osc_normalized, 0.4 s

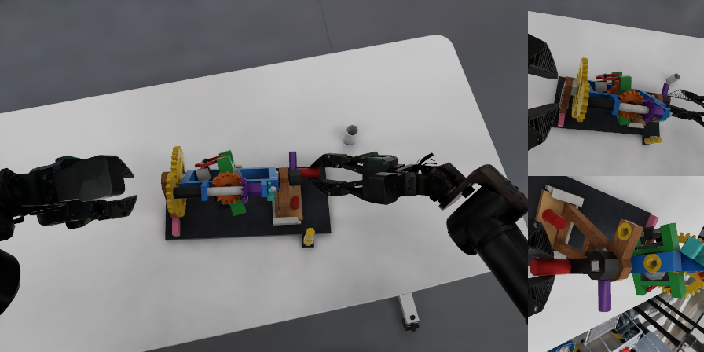R 522 -197 106, 41 76 -51, 86 -13 50, 19. L 472 127 316, 29 -45 -85, -95 -3 -31, 29. Camera 149 -28 1099, 36 -7 -93, -18 -98 0

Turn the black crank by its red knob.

[-0.071, 0.009, -0.025, 0.000, 0.000, 0.000, 0.90, 0.000, 0.000, 0.000, 0.000, 0.000, 0.000, 0.37]
